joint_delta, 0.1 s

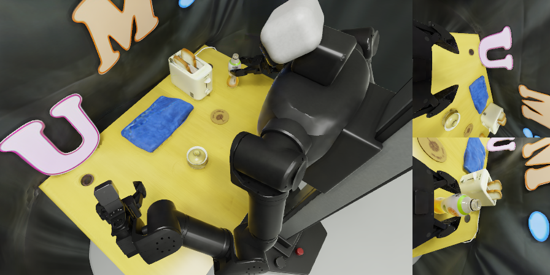R joints 25 -20 -22 -115 -17 23 29, 441 -369 130, 88 24 -42, 26 -97 0, 66. L joints 13 15 45 -133 -18 55 -81, 370 434 233, 74 -32 -59, -39 -92 2, 92. Camera -25 477 1010, 31 -41 -86, -80 -60 0

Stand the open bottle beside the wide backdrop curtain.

R501500501501501499500488
